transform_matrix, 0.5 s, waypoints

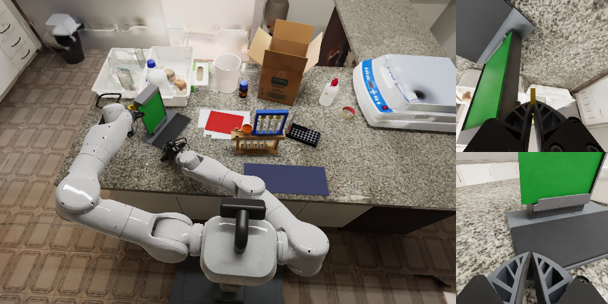R 509 397 19, 59 70 -41, 76 -65 0, 4. L 534 525 226, 66 25 -71, -35 94 -1, 6. Camera -166 30 1079, 54 3 -84, 8 -100 1
right matrix: 0.263 0.764 0.590 0.509 0.310 -0.646 0.698 0.397 0.913 -0.001 -0.407 0.019; gripper: 0.004
left matrix: -0.660 -0.353 0.663 0.534 -0.253 0.936 0.246 0.525 -0.707 -0.006 -0.707 0.226; gripper: 0.006

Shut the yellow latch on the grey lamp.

right matrix: 0.281 0.763 0.582 0.507 0.332 -0.646 0.687 0.393 0.900 0.000 -0.435 0.008; gripper: 0.003
left matrix: -0.599 -0.540 0.591 0.536 -0.385 0.842 0.379 0.509 -0.702 -0.001 -0.712 0.224; gripper: 0.000
